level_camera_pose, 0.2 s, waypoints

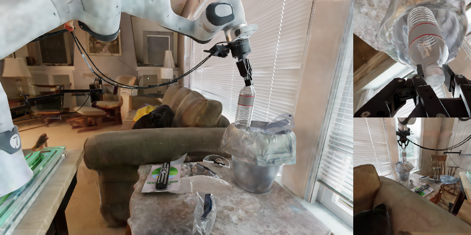R 294 33 710, 29 94 -19, 56 -1 83, 32. Camera 483, 0 25 97, 100 -2 0
R573508427529594481556499583032

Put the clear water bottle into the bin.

R577501432533593484558493581000
